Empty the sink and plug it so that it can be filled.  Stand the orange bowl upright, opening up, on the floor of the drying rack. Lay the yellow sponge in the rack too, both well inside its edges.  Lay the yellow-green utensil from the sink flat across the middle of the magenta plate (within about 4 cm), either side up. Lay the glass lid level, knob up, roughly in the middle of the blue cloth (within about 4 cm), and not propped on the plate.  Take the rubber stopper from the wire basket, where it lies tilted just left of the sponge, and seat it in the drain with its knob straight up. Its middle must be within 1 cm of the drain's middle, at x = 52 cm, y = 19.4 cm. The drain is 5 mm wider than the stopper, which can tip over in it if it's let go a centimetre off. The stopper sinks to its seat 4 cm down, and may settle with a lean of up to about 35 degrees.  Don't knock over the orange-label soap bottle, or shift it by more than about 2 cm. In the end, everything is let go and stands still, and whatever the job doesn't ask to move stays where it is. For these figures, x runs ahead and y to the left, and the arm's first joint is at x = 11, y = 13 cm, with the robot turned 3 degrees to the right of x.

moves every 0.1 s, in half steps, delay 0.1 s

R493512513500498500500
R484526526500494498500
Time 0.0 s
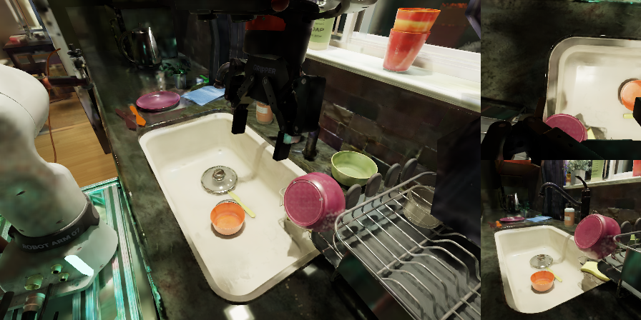C538 R503547315486597480443509582088e395457312

R469554553500488498500
R455576577500482496500
R439598598499478494500
R428610609499476492500
R425618614501476490500
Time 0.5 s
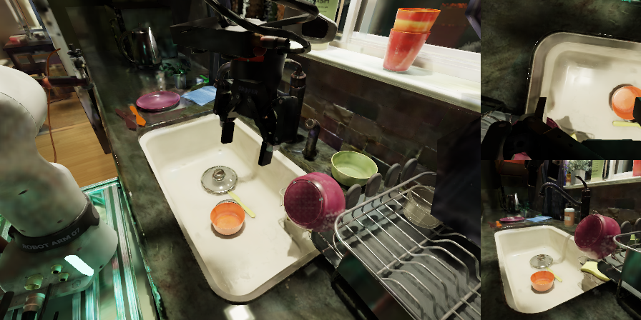C538 R496561328488596476433510574088e395457313

R427622614501476490500
R430626609501476492500
R434630607499474492500
R442636606499474494500
R448640606498474496500
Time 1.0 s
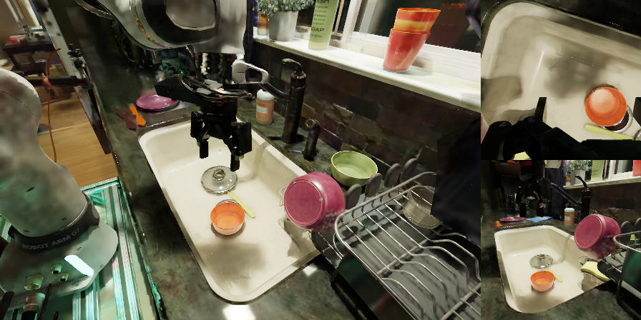C538 R484584348497596474422514561088e399457316

R456646603496474496500
R464650600494474499500
R469656597494474499500
R471662597492474499500
R479658596492476501500
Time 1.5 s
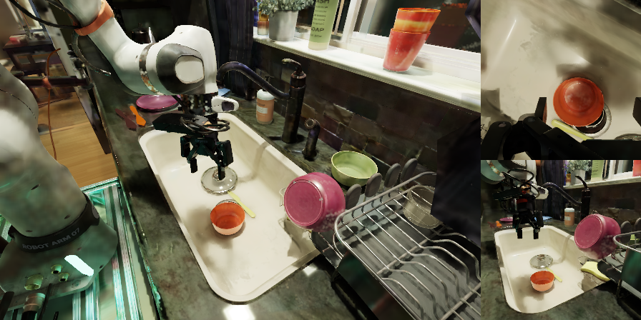C538 R475610365506596471412519545088e418458331

R485654598494478501500
R495638589494480503500
R500624578494484501500
R506598560496488500500
R510574545498492498500
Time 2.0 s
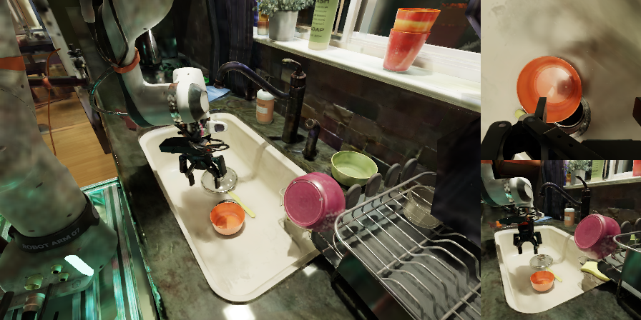C538 R470633378508594468407519532088e440467349

R513546531
R514524521
R513510513
R513502511
R511500509
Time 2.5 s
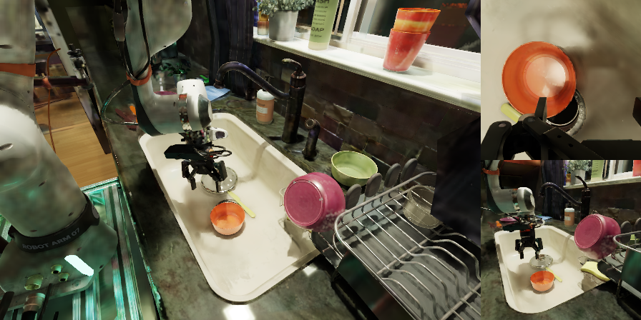C538 R471638381509594467406519530088e446473355

R509500507
R504502504
hold
hold
hold
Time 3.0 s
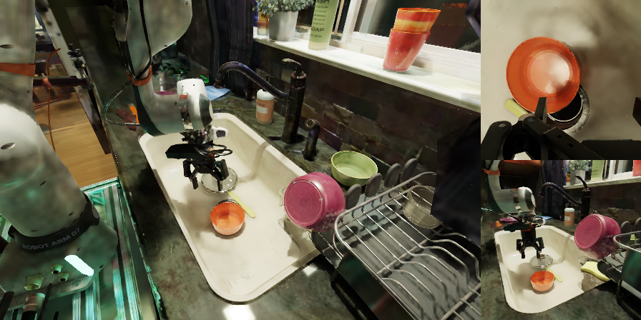C538 R472638382510594468407520530088e446473356

hold
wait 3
R501516494500498500460
R505534487500496502460
R508566475500494504460
R509590467501494506469
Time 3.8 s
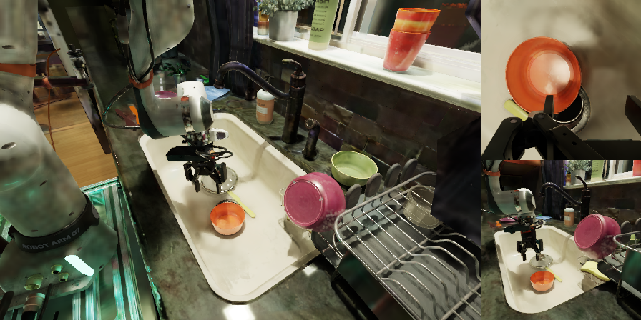C538 R473641381511594469406520528065e448476358

R509600467500496504480
R507602471498498504490
R506584481
R507568491
R506542499
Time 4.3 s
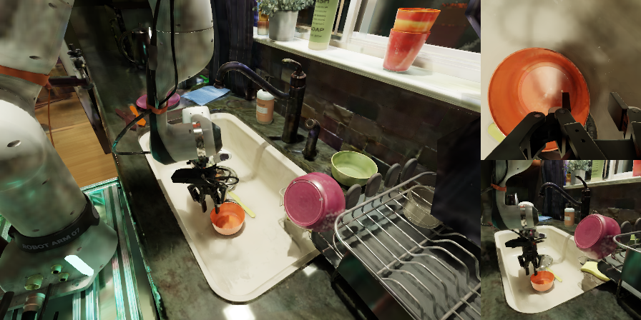C538 R474657374509594468405518526044e456486364

R504522504
R503508506
R503500506
R502498504
hold
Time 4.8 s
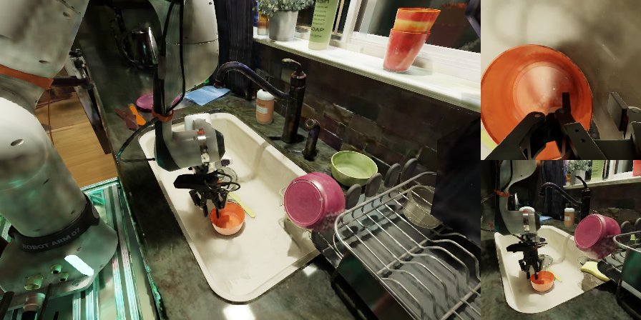C538 R475660374509594468405518526044e457491367

hold
hold
hold
R498498500500500500460
R498498500500500500460
R498498500500500500460
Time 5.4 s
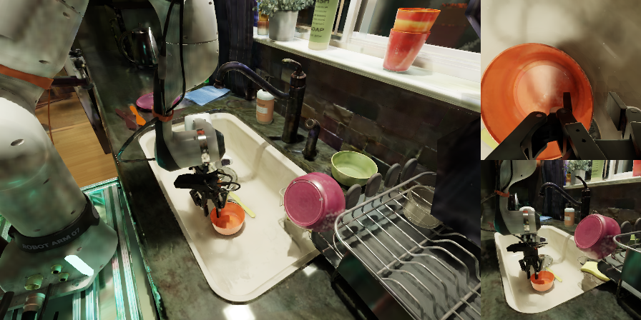C538 R475660375509594468405518526031e457491367

R498498500500500500468
R500498498500500500478
R500498498500500500489
hold
hold
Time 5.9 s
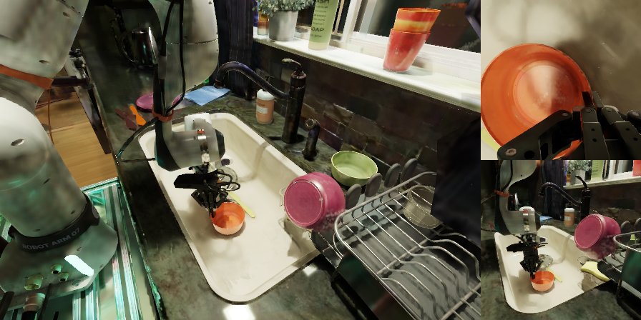C538 R475660375509594468405518526004e456489365

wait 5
R500476498
R498456498502502500496
R504410498502506500496
R507368493502510500496
R521328486502514498496
R532302475502518498496
R539290464502522496496
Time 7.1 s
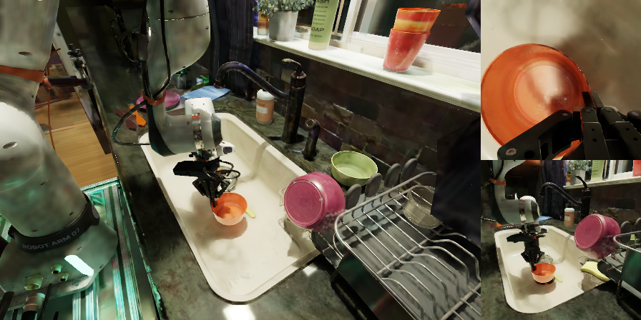C538 R478642377509595471408519534004e448477355

R542290456502524496496
R540292454502526496496
R538298454502526496496
R536302458502526498496
R537304462504526498496
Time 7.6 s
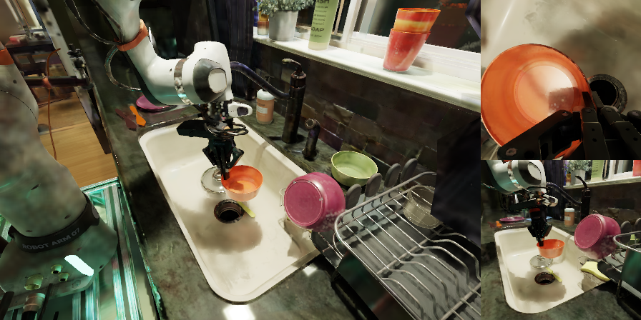C538 R490607371508596472417522551004e426460335

R539308464504526500496
R545310467504526500496
R554316459504526502496
R564326452506524501496
R576346430504518504496
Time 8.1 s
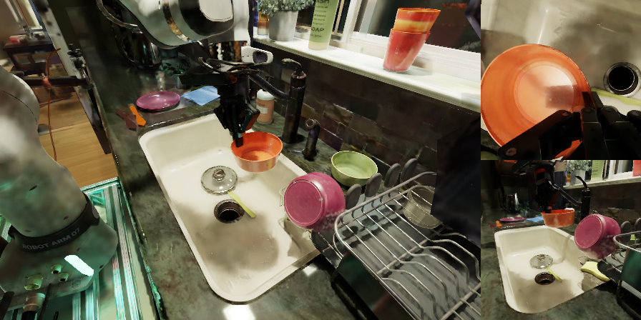C538 R500573364508596472429525566004e408456322

R586364415505514506496
R594394396503508510496
R603418381501504510496
R608448371499496512496
R613472362497492512496
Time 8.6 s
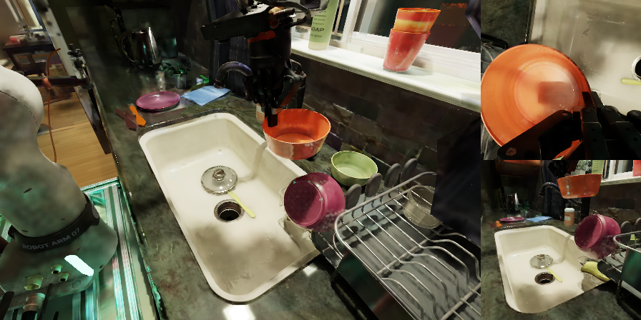C538 R517553343507596475435524573004e406456318

R615490358493488513496
R619500356493486513496
R625504357493484511496
R631506359495482509496
R635508358495482509496
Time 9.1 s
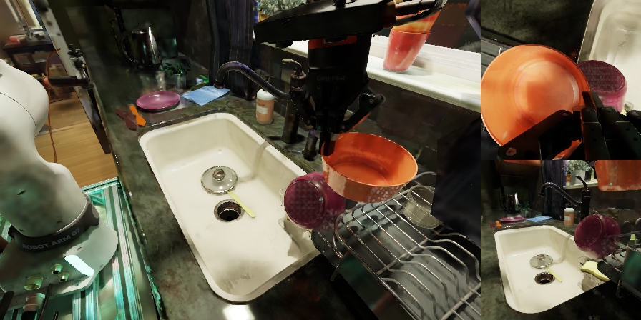C538 R535551315504596473431523569004e417457319

R637510356495482509496
R637530362497484508496
R640550368497484508496
R632592393501486508496
R626624411501488508496
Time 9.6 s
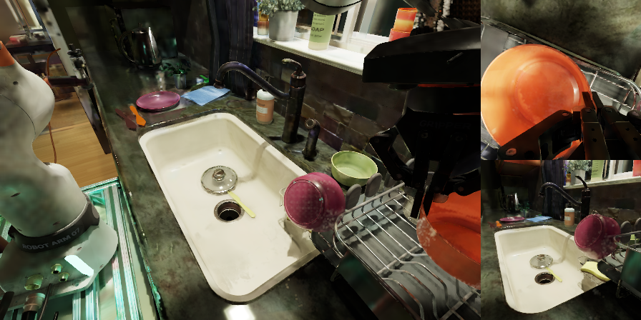C538 R555556287504595469426524563004e436461320

R607648443503490508496
R591658467503492506496
R569642487504492504496
R552622499504494504496
R537590504506494501496
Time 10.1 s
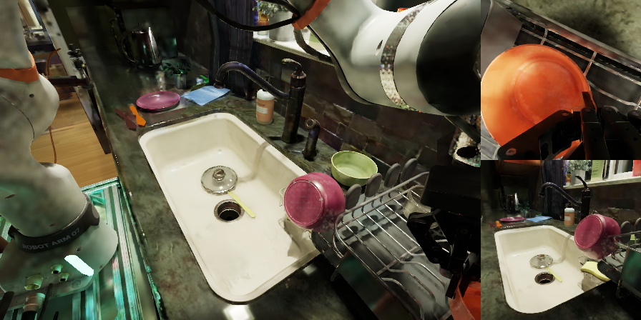C538 R566581279502595468424523561004e456471321

R529566505506496501496
R525538506506496499496
R521522506506498499496
R521512508508498499496
R519510506508498501496
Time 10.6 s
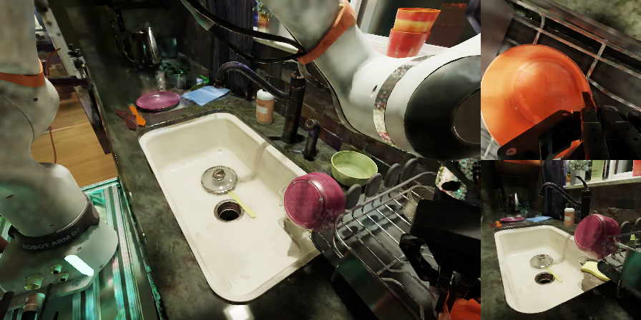C538 R568588279503594467423523560004e461475322

R517512506508498501496
R515512509506498501496
R513512507506498501496
R511510505
R506506501
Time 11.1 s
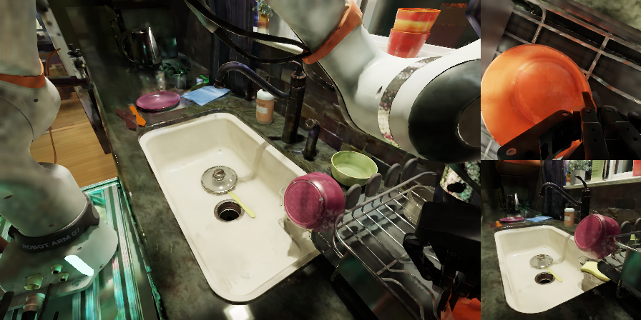C538 R570589279503595470423522560004e462476321

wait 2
R496498502
R494498503
R494498503
R494498501
R494498501
